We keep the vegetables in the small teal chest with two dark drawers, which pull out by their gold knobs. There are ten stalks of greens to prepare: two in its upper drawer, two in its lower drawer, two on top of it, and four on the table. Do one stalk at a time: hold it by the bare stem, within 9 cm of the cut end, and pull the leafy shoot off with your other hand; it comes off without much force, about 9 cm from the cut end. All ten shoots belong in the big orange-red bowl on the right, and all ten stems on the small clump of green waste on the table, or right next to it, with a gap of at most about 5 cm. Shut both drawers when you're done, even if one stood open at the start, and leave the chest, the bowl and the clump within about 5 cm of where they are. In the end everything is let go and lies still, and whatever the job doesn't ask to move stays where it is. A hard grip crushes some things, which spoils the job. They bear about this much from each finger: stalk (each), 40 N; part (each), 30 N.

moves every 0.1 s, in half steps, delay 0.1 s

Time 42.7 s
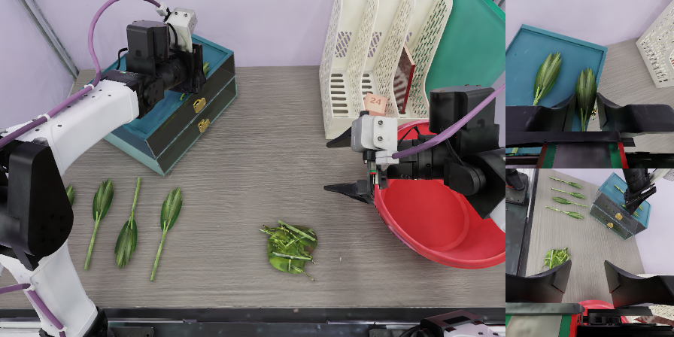C559 R530617317410537523511468594072 L467633391529547583595497468038

L505506495498502499488
L503506495498500499494
L503508495498500499494
L503508495498500500494
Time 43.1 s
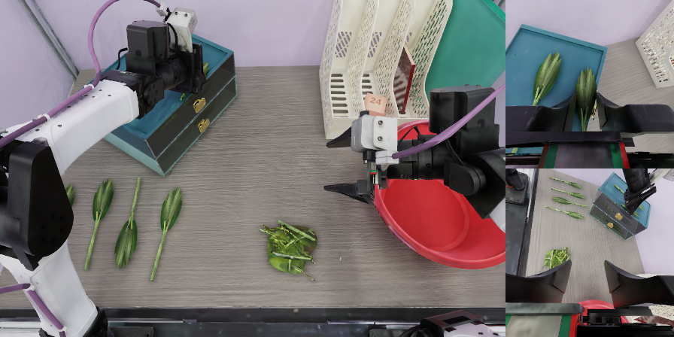C559 R530617317410537523511468594072 L467633391529547583595497468038

L503506495498500500504
L503506495
L503506495
L503506495
L503506495
L503506495
L503506495
L503506495
L503506495
L503506495
L503506495
L501506496
L503496495
L503488495
L503464495
L503440495
L512406483500510502500
L522374474505522503500
L544374452511534501504
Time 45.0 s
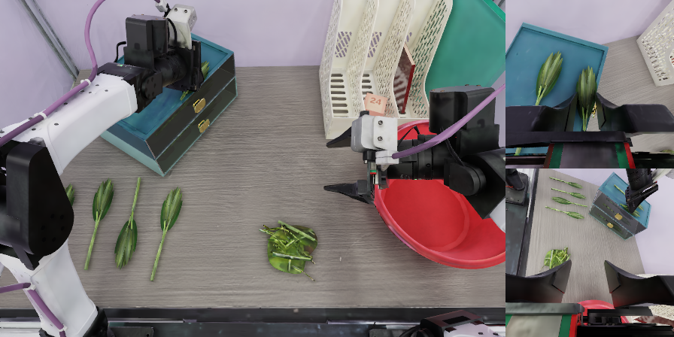C559 R530617317410537523511468594072 L467631390529551581595498468033

L561380433517544502504
L555398432519540501500
L557416430523540502504
L548436430524540504500
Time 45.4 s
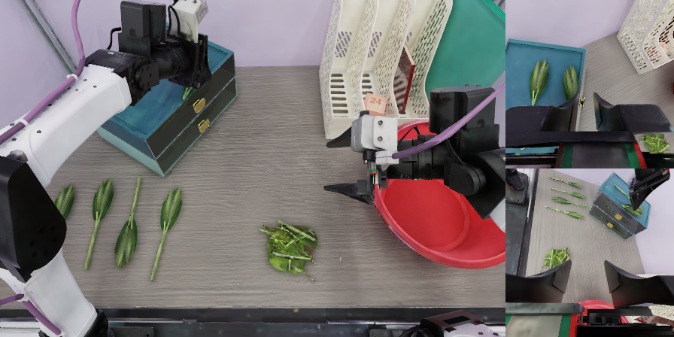C559 R530617317410537523511468594072 L475622382544551574587498451026

L537448443524534504504
L546442445528536503504
L552432446533538500500
L546428453533534500504
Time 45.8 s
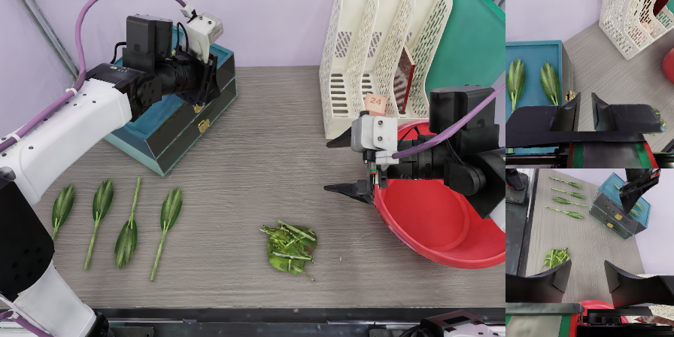C559 R530617317410537523511468594072 L482626370556553564575499434017

L551428450535536499504
L553428449536538497500
L545434456534534498504
L549438450532536498500
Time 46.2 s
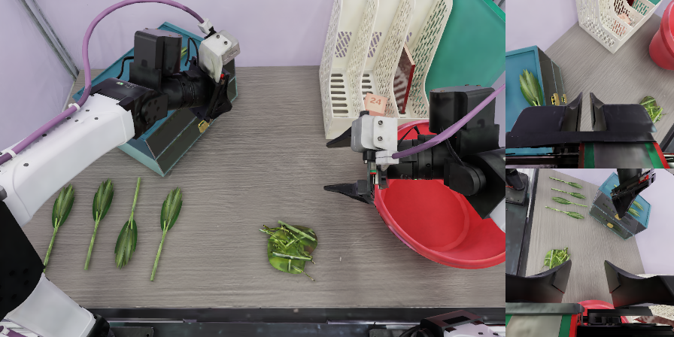C559 R530617317410537523511468594072 L489627361565551556564503423011

L553438449534538498504
L546438455532534496500
L549442449532536496500
L550442446534538496500
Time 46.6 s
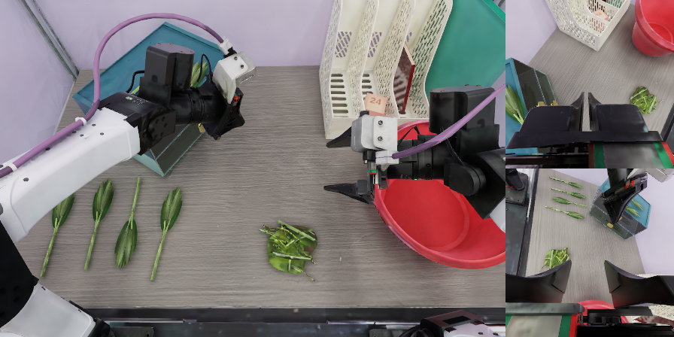C559 R530617317410537523511468594072 L496628352574550545549507413005

L544442454532534496500
L551442448532536496500
L554444445532538496500
L546448451530534495500
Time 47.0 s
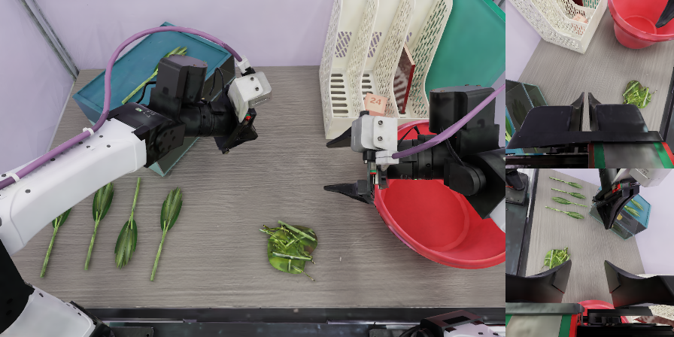C559 R530617317410537523511468594072 L504629342581549533531512406005

L548452445530536495500
L546452445528538495500
L537450458527530493500
L537450458525530494500
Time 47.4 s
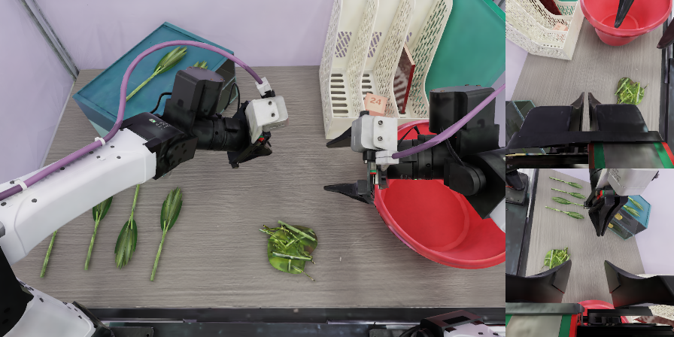C559 R530617317410537523511468594072 L511630334585549522515517403005

L531454461523526494500
L527456466521522495500
L525458467519520495500
L520460472517518496500
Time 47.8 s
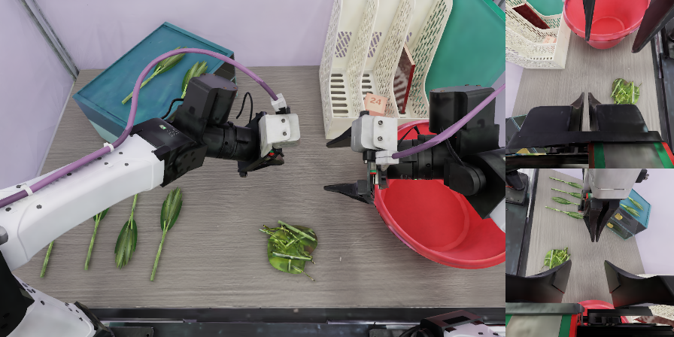C559 R530617317410537523511468594072 L516630328587548513503521402005

L517462477516516496500
L515462480516514496500
L515462484515512494500
L515462486515512494500
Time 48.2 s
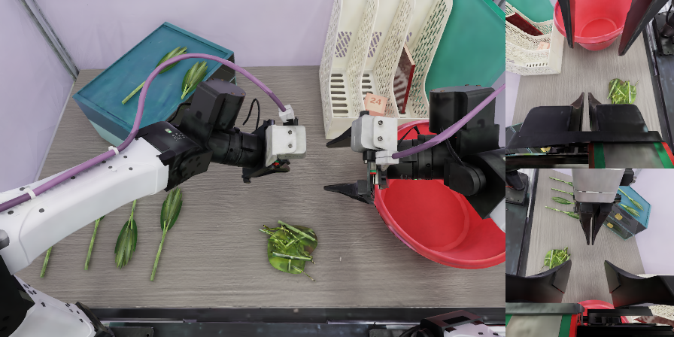C559 R530617317410537523511468594072 L518630324587548508496523403005

L516462488513512495500
L515464486513512495500
L514464488513510495500
L511462495513506495500
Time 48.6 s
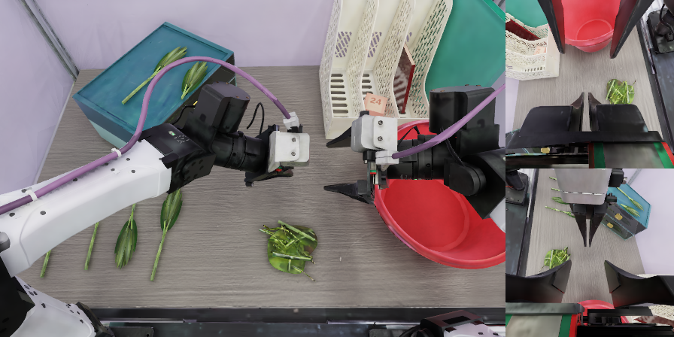C559 R530617317410537523511468594072 L520630321587548504491525404005

L508462500511504495500
L505462505511502493500
L505462505511502493500
L505460505511502493500
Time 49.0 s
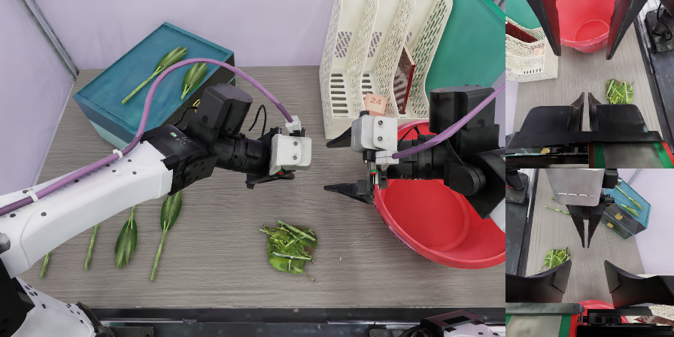C559 R530617317410537523511468594072 L520630321587549503490525404005

L505462505511502493500
L505462505509502494500
L505466505507500494500
L502474501505500497500
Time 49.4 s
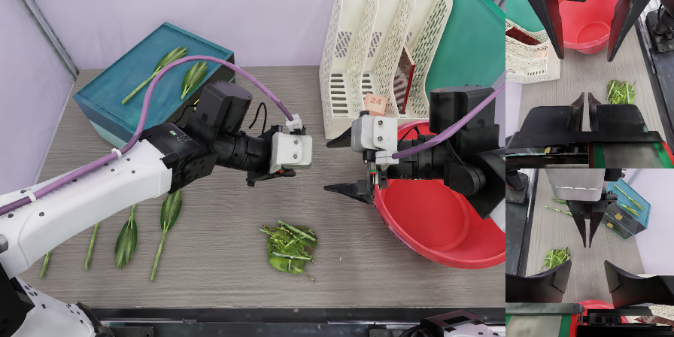C559 R530617317410537523511468594072 L521627322588547504490529405005

L500486498
hold
L498504500
L498506500
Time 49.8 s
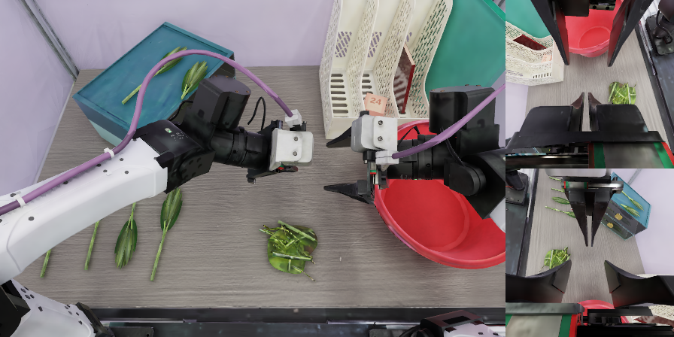C559 R530617317410537523511468594072 L521625321589546505489530405005

L500506502
L500504502
L500504502
L500504502
L500504502
L500504502
L500504502
L479504522500492498500
L458502539499484496500
L437502559497470495500
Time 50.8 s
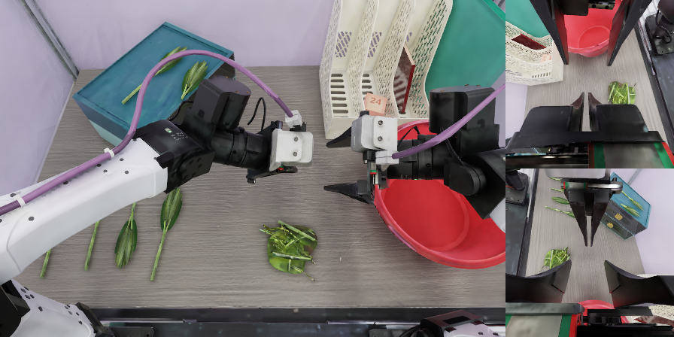C559 R530617317410537523511468594072 L520625322589546505490530405005

L421502569492458492500
L438500555492464492500
L439498554490460492529
L438498559488458493529
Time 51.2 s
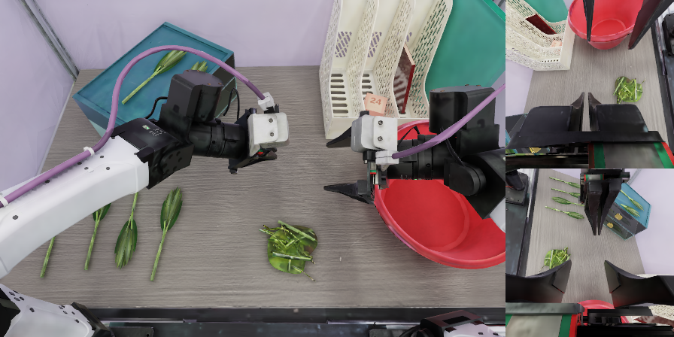C559 R530617317410537523511468594072 L511625330588545517505527404009

L444504549488462495521
L434504558486458495500
L432504558482454494500
L442506548486462495500
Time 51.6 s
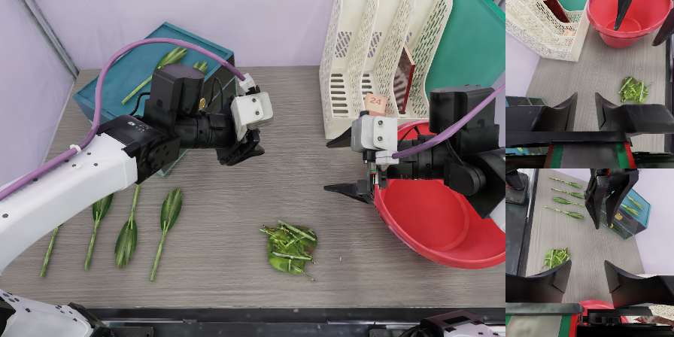C559 R530617317410537523511468594072 L504625337585544529522522405034

L436504555484458496500
L432502556483454496500
L442500548484462496500
L434498556483458496500
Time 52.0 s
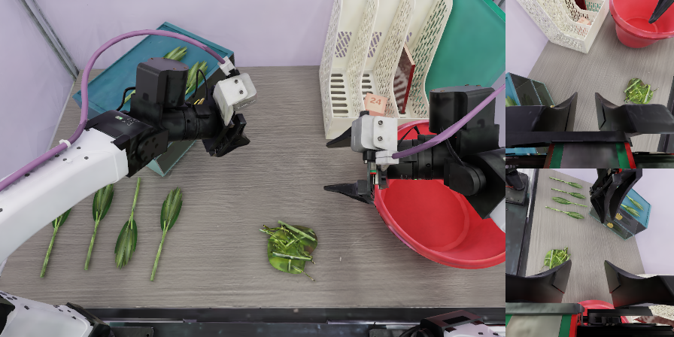C559 R530617317410537523511468594072 L496626344579546541539514409034

L432496558480454495500
L444498549484462496500
L436508555481458497500
L430518559475456498500
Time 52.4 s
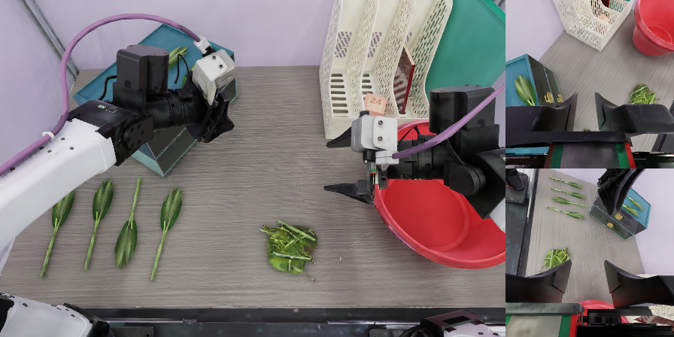C559 R530617317410537523511468594072 L488623351572547552555509417034

L442520550477462500500
L434522556475458500500
L431526554471456501500
L424524560469452502500
